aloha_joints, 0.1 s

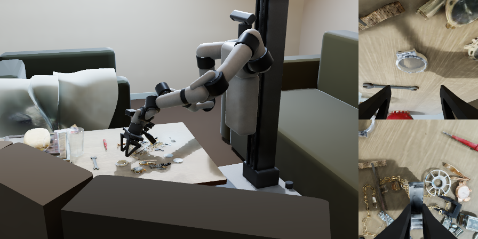R joints 9 10 -16 -132 -24 84 -29, 470 -117 58, 53 19 -82, 35 -94 1, 13. L joints -56 19 -69 -71 -70 -22 -51, 559 34 59, 46 3 -89, -8 100 -1, 58. Camera 943 1685 819, -34 -88 -34, -93 36 0
[-0.975, 0.333, -1.212, -1.246, -1.219, -0.386, -0.886, 0.65, 0.157, 0.177, -0.288, -2.309, -0.423, 1.463, -0.513, 0.14]

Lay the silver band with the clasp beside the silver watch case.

[-0.993, 0.442, -1.233, -1.315, -1.195, -0.392, -0.856, 0.67, 0.095, 0.165, -0.304, -2.314, -0.417, 1.520, -0.521, 0.00]
